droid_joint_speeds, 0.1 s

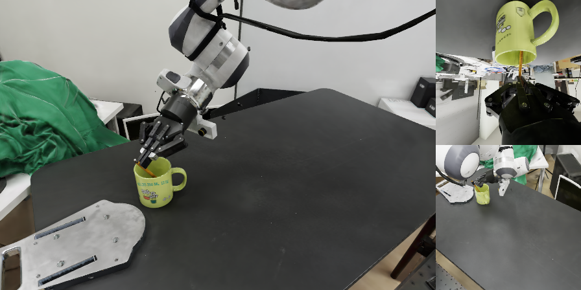R joints -5 49 12 -88 49 104 -134, 593 255 140, -33 80 -50, -93 -37 1, 7. Camera 131 374 492, 69 -46 -56, -54 -84 3

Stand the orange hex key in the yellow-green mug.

[0.00, 0.05, -0.01, 0.03, -0.01, 0.01, 0.00, 1.00]
